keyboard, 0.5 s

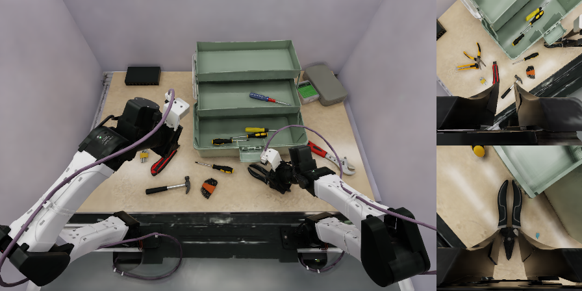R 213 846 310, -49 80 33, 54 -2 84, 39. L -141 620 349, 38 72 57, 80 5 -60, 37. Camera 864, 0 88 48, 100 0 0

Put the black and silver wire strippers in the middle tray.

R> d15 r38 s22 q19 l1 x39
